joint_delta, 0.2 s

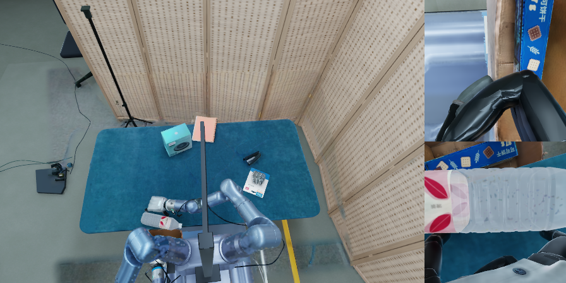R joints 94 -121 28 -65 -23 22 -68, 241 256 23, -14 4 -99, 28 96 0, 105, tips 10 68 137, 5 159 139, -8 82 87, -26 81 81, -40 82 67. L joints 41 -109 15 -75 107 88 62, 33 242 -34, 2 -12 -99, 100 2 2, 3, tips 11 104 96, 31 110 128, 33 87 88, 41 86 64, 54 83 52. Camera -186 -7 1378, 55 -4 -84, -5 -100 1

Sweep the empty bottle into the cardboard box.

R489480546554420384502501 L500500500500500500500497t500500501i500500500
